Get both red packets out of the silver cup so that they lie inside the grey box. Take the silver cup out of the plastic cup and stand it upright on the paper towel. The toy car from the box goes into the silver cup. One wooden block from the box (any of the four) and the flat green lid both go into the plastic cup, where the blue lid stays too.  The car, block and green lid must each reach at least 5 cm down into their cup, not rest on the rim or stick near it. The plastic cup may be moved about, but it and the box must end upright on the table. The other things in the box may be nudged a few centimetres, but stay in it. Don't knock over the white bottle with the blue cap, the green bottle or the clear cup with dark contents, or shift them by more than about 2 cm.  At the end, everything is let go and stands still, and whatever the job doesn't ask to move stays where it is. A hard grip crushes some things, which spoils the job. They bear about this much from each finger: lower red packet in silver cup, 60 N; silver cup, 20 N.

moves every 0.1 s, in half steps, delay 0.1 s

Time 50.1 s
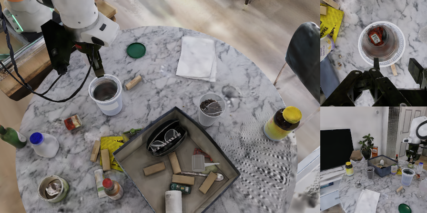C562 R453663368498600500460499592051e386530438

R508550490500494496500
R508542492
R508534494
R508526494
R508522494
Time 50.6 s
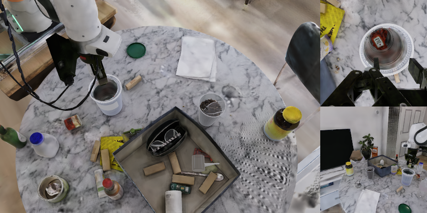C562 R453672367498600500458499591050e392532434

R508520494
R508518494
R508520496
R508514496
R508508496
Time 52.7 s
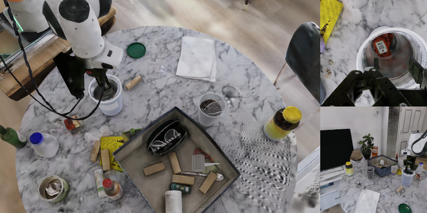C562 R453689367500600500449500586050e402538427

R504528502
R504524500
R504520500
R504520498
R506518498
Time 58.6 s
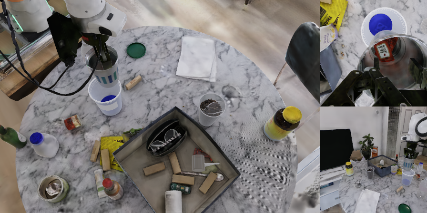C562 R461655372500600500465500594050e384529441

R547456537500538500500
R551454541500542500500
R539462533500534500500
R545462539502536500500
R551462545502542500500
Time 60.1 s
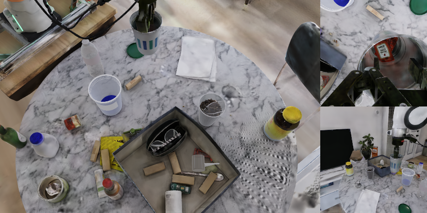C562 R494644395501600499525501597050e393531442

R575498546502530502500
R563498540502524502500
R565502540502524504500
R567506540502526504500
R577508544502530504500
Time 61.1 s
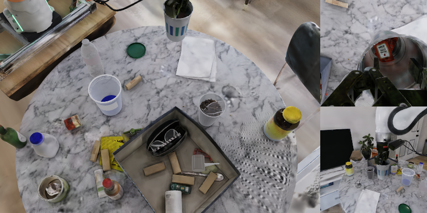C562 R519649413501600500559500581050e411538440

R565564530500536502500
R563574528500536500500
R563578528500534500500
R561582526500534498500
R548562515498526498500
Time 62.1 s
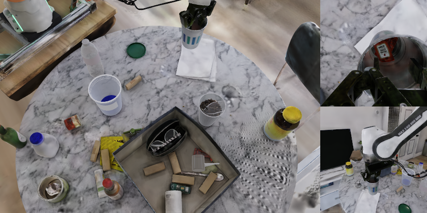C562 R535675425499600500585501552050e430553440

R544570513500526498500
R542570513500526498500
R536574509500518498500
R528570505500512498500
R522560501500506498500
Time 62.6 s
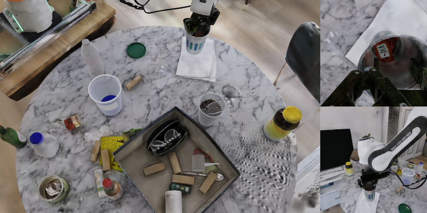C562 R539688427499600500591501542050e437561441

R518550500
R516530498
R514524498
R512520498
R512518500
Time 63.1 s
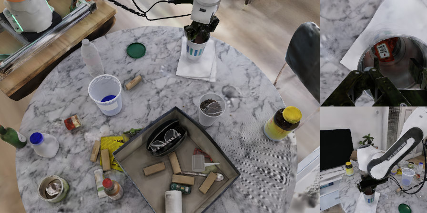C562 R540695427499600500591501541050e441566440

R510520500
R510516500
R510516500
R510516498
R510516498
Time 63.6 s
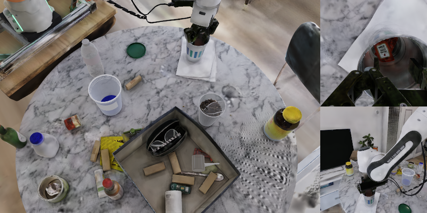C562 R541698427499600500591501541050e442568440

R510512498
R508508498
R508506500
R508506498
R508506498
R508506498
R508506500
R508506500
R506506500
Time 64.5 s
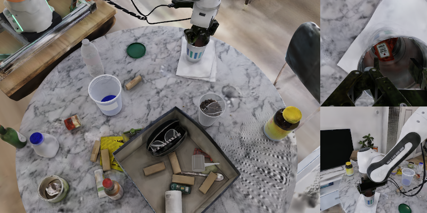C562 R541699427499600499591501541050e442569440

R506506502
R504506502
R504506502
R504506502
R504506502
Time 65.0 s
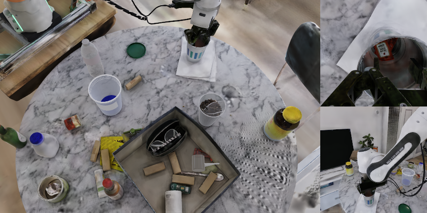C562 R541699427499600499592501540050e442569441

R504506504
R502506504
R502506504
R502506504
R502506504
R502506504502500498493
R502506504502500498493
R500506504502500500495
R494502502
R494502502
R494502502
R494502502
R494502502
R494502502
R494502502
R494502502
R494502502
R494502502
R494502502
R494502502
R494502502
R494502502
R494502502
R494502502
R494502502
R494502502
R494502502
R494502502
R494470502
R494438502
R494406502
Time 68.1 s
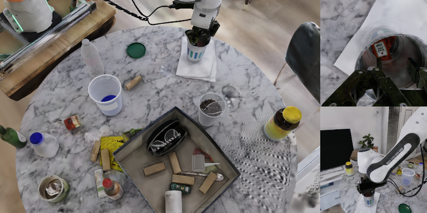C562 R543699427501600500592499539043e442568441

R490378502
R484372502
R478378505
R470406513492498502500
R465430521486498498500
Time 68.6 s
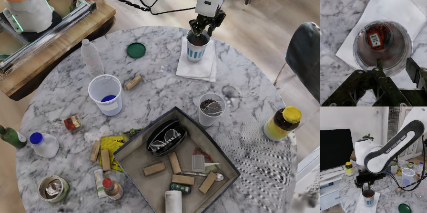C562 R546683427503600500592498539043e439563443

R453450533472498495500
R447460541458500489500
R445468545452500483500
R443472547450500481500
R443480539451500479540
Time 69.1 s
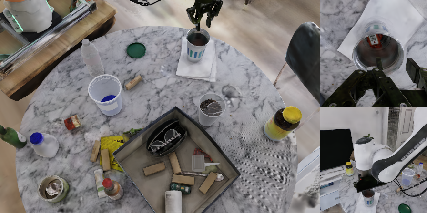C562 R543681436510597478591500541043e435557453

R445488529451502479540
R451496523453502477540
R457502521453502477532
R466510515453502477522
R474518507453500477513
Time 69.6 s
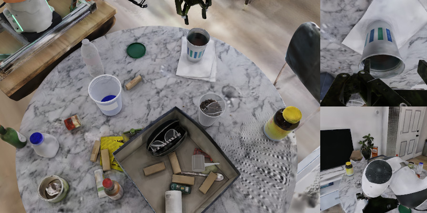C562 R537684443521584449592501540084e432557470

R484526494451500477500
R492528482449502477500
R499528470451502479500
R509520466455502479500
R515514466460500481500
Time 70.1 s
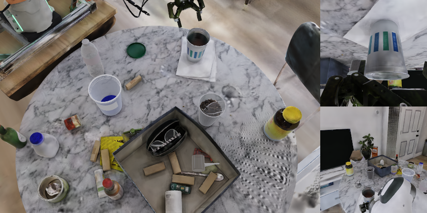C562 R534693443530564429592501540088e433565485

R515500470472500487500
R515496474476500489500
R513490476478500489500
R511488476478500489500
R509492478478500491500
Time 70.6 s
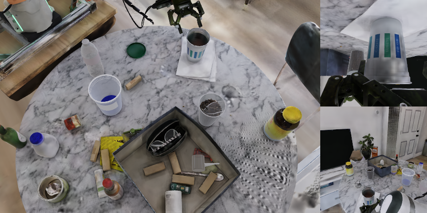C562 R536697440534552422592500540088e435575493

R507494480478500491500
R507494480478500491500
R508490482482500490500
R508484486488500492500
R506478488490500494500
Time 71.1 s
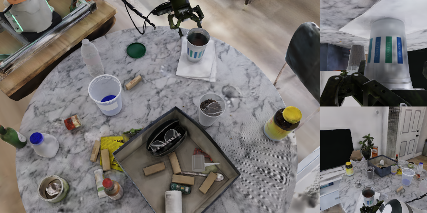C562 R536700439535544417592501540088e436581496

R504474488492500496500
R502474488494500496500
R502476488494500498500
R498480490
R496484494
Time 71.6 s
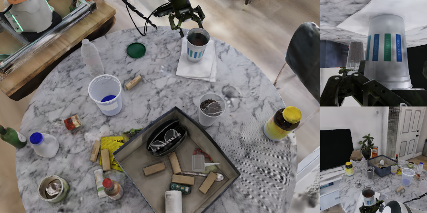C562 R538698438536541416592501540088e436582496

R496490498
R494492500
R494496500
R492500500
R492502500
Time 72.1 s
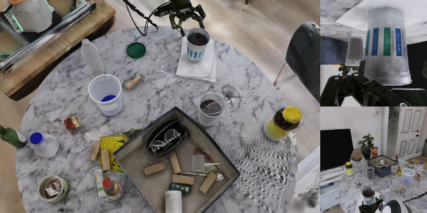C562 R538696437537540416592500540088e436581496

R492504500
R496504502
R498504500
hold
hold
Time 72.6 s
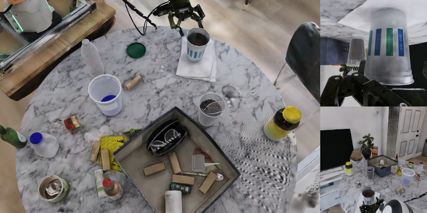C562 R537696437536540416592501540088e436580496

hold
hold
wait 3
R506524496
R510550490
R516570482
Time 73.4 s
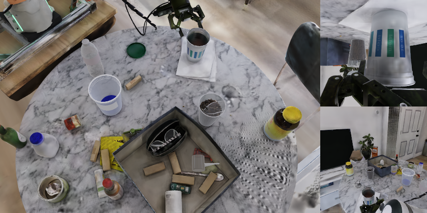C562 R536699437535541416592501539088e437583495

R523586475
R529576471
R533562467
R537542465500496494500
R539528463500496494500
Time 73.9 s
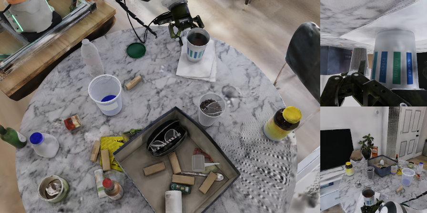C562 R538707431534541416592502538088e441588492

R537520463500496496500
R537514461500496496500
R529502471500496496500
R523490479498494496500e498514510
R518480488498494498500e492504516
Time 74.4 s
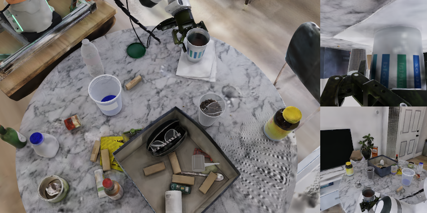C562 R541707425534542416593501538088e443590490

R514472494
R508480498
R502488502
R498496504
R496498504
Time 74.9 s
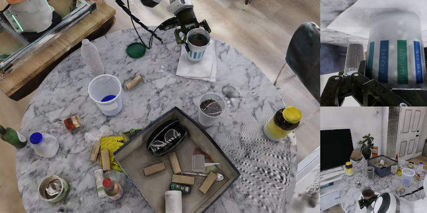C562 R543704423536540416592500539088e442589490

R496498504
R496498502
hold
hold
hold
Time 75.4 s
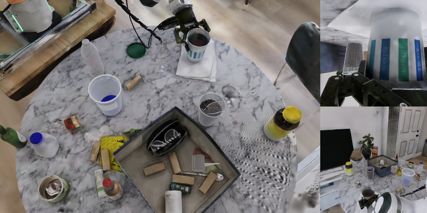C562 R543703424537540416591501541088e441589491

hold
hold
hold
hold
R502502500500500500494
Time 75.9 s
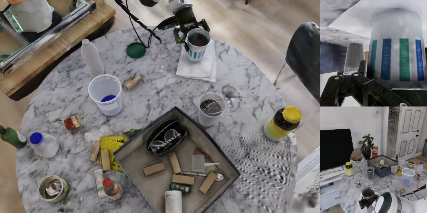C562 R542703424536541416592501540088e441589492

R504502500500500500494
R504502500500500500494
hold
hold
hold
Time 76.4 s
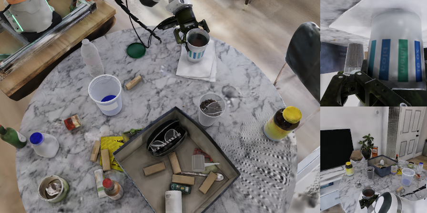C562 R543703424536541416592501540082e441589492

hold
hold
hold
hold
hold
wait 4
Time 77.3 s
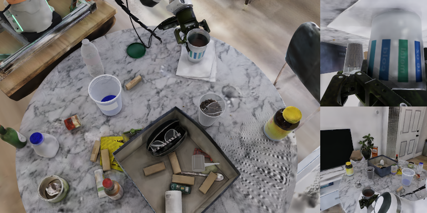C562 R543703424536541416592501540082e441588491

hold
R498476502
R498448502
R498402502
R494360502
R486332502
R474320503
R464368503
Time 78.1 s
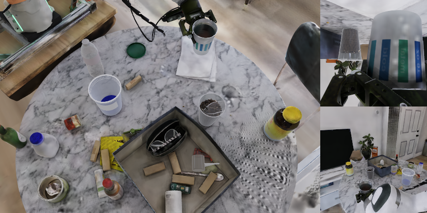C562 R548684423538540416591499541082e438580490

R458420505
R458464503
R464486501
R470488501
R476486501
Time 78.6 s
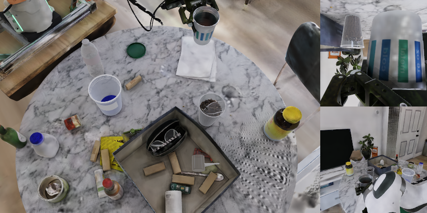C562 R545675423536542417592500540082e434569489

R482484502
R488484502
R494488500
R498494498
hold
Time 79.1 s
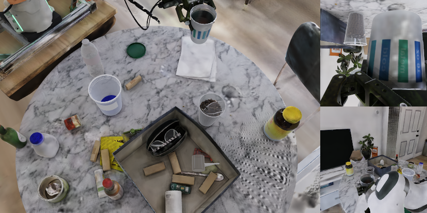C562 R543673424536541416592501540082e432567489

hold
R504504498
R504502500
R504502500
R504502500
R504502500
R504502500
R504502500
R504502500
R497500470496498506500
R489496442494496514500
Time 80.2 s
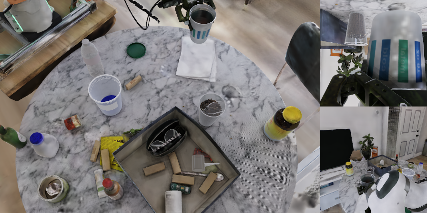C562 R542673423536541416592501540082e433567488

R482496416493496522500
R482500430497496522500
R482502428499494524500
R480500428499492526500
R476496421499492530500
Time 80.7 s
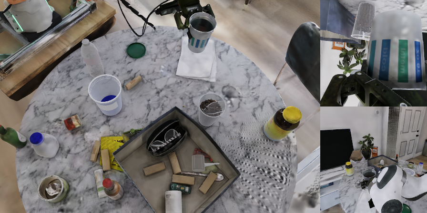C562 R540671409533538414591513541082e434567485

R478498441501492524500
R478496439501492526500
R476494435501492526500
R472492425501492530500
R477496443503494524500
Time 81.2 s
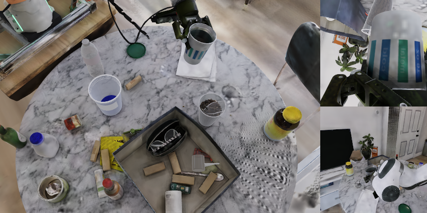C562 R536670393530539413586529542082e436566480

R474494439503494524500
R474494435501492526500
R472492425499492530500
R479496443503494524500
R478496439503494524500e501480452
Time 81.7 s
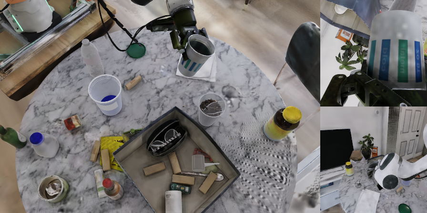C562 R532669380526539412581541542082e438565475

R478494437501492526500
R478492425501492528500
R485494444503492522500
R486492440503492522500
R488490434501492524500
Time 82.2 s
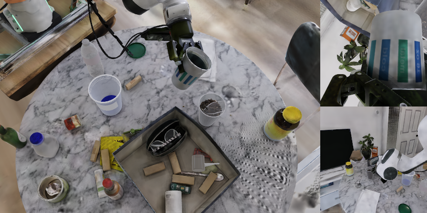C562 R528668367523539411574552542082e439565468

R486490422499492528500
R490492440501492522500
R490494434501492522500
R490494430499490524500
R490494418497490528500
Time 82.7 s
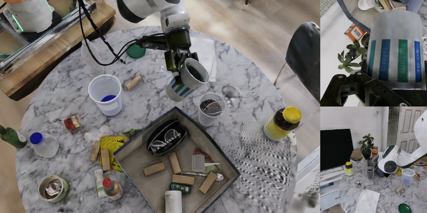C562 R523666354519539410565563542082e440565462

R494498436499492522500
R496500432499492522500
R496500426497490524500
R494500416495488528500
R498502432497490522500
